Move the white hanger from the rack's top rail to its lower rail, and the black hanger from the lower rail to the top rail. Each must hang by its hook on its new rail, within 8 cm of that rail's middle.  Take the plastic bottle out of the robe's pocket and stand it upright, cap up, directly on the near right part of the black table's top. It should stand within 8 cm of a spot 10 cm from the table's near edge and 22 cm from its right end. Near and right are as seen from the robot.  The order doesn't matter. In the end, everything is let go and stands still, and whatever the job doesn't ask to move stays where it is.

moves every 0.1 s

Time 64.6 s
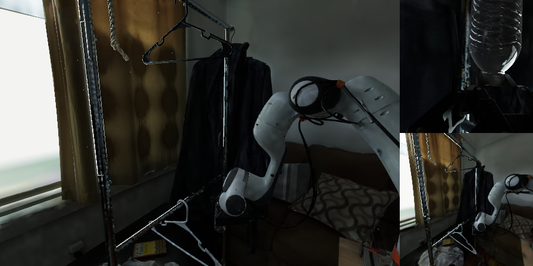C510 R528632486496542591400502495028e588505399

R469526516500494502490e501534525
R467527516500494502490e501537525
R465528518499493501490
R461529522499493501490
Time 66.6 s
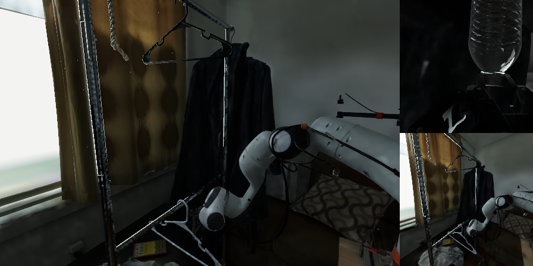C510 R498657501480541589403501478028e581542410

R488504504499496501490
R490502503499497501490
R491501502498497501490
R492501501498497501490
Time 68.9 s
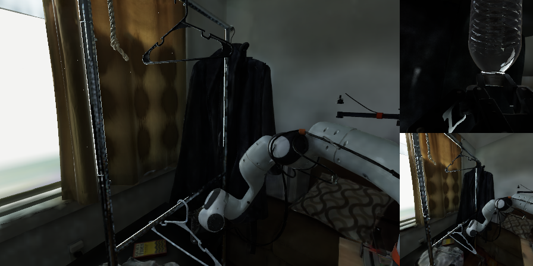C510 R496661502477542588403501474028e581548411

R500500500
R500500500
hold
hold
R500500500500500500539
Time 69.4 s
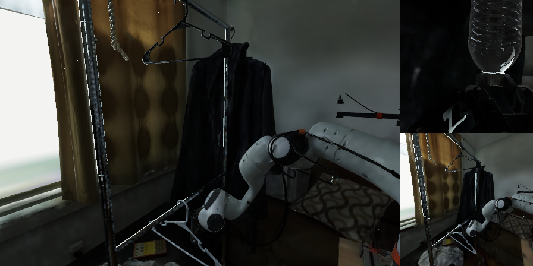C510 R495661502477542588403500474028e581548411

R500500500500500500539
R500500500500500500539
R500500500500500500530
R500500500500500500521
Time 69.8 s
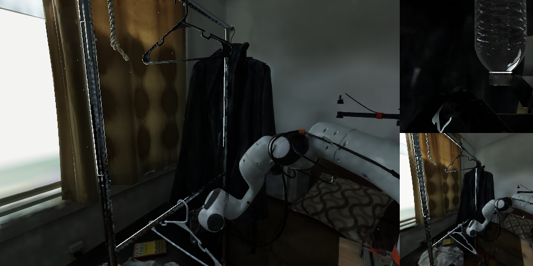C510 R495661502477542588403500474059e581548411

R500500500500500500512
hold
hold
hold
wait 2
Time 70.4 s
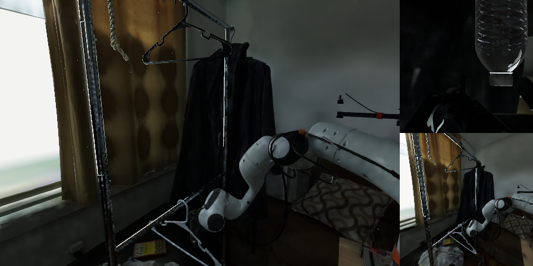C510 R495661502477542588403501474067e581548411

hold
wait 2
R505494487
R508488475
R521483470500502500500
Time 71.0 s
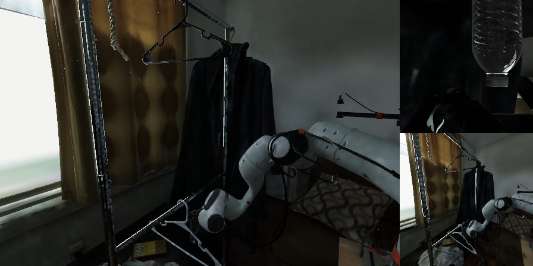C510 R495661500476543587404500473067e581546410

R535477470501504500500
R544474473501505500500
R542477479501504500500
R541478482500504500500
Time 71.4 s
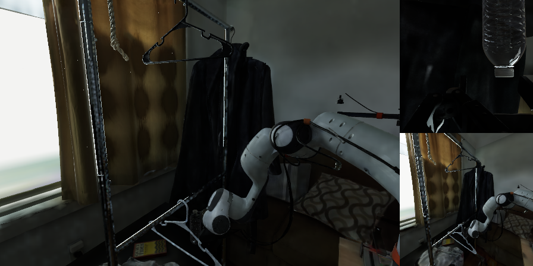C510 R502658494479543588403500476067e582537410

R538479483501504500500e521463505
R534480484501504500500e521468505
R529482484501503501500
R523483485
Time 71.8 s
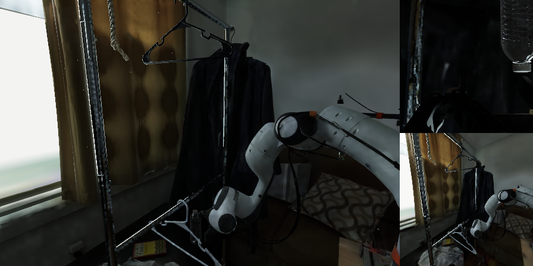C510 R511656492482543588402501480067e586531411

R518483486
R515483487
R513483488502501501500e517484505
R512484489e518485506
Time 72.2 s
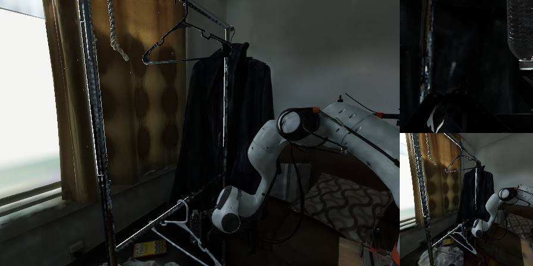C510 R514654490483544588402500481067e588528411

R512484489
R510486491
R507486493
R504486494503499500500
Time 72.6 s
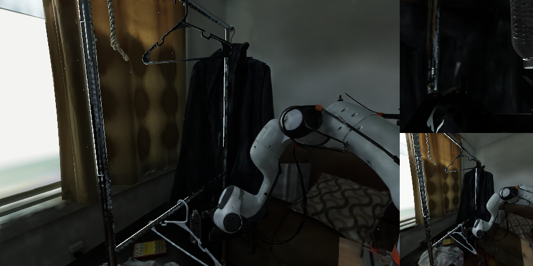C510 R516654489484544588402500483067e590527412

R503487494503499500500
R502488494503499500500
R502488494
R503490494
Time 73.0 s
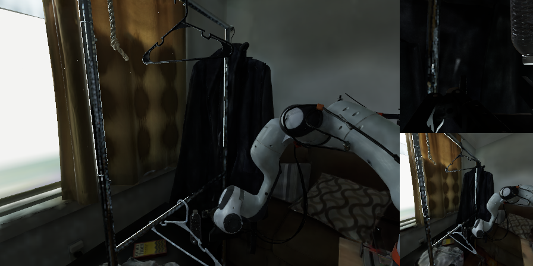C510 R516652489484542589402500482067e590526412

R503493496
R503496498
hold
hold
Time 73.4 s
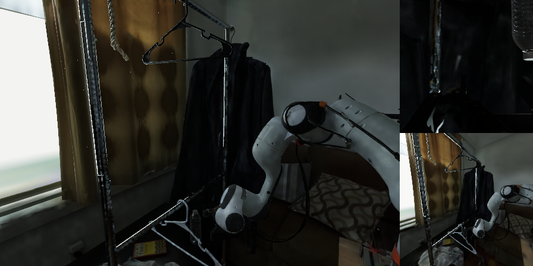C510 R517650488484542589402501482067e592524413

R498501500
R498502501
R498502501
R499502501
R499502501
R499502501
R499502501
R499502501
R499502501
R499502501
R499502501
R499502501
R499502501
R499502501
R499502501
R499501501
hold
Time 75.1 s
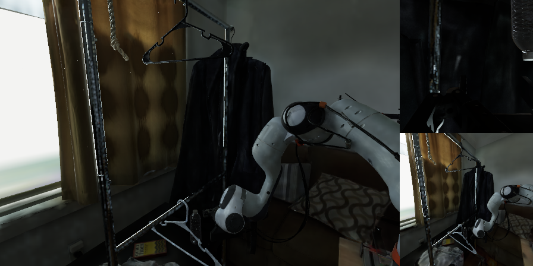C510 R517650488484542589402500482067e592524413

hold
hold
hold
hold
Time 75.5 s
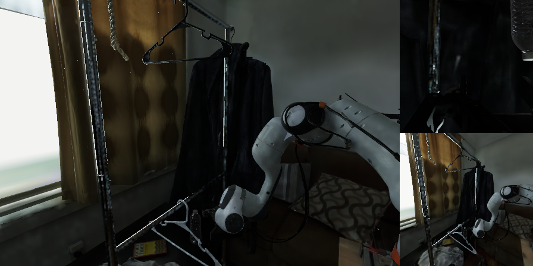C510 R517650488484542589402500482067e592524413

hold
hold
hold
hold
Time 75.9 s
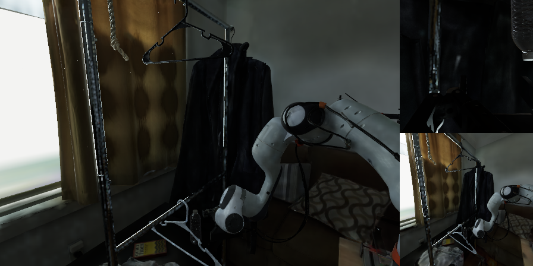C510 R517650488484542589402500482067e592524413

done
